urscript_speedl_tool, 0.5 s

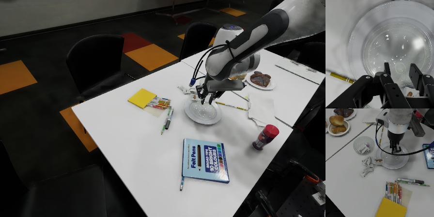R 259 542 598, 2 100 -1, -100 2 -8, 35. Camera 603, 6 71 70, 100 -9 0

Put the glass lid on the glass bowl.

speedl(in_tool([0.000, 0.000, 0.001, 0.00, 0.00, 0.00]), a=5)
rq_move(153)
